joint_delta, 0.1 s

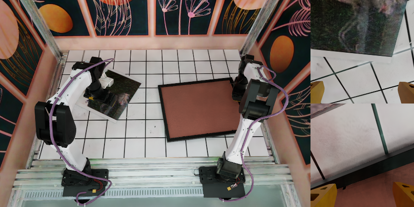R joints -16 125 98 -57 8 90, 415 -461 39, 5 -17 -98, -95 30 -11, 60. L joints -11 101 84 -70 0 11, 327 243 125, 5 -1 -100, -37 -93 -1, 78. Camera -165 1 948, 50 -1 -87, -2 -100 0

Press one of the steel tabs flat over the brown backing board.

R499521506499500499501 L500500500500500500501
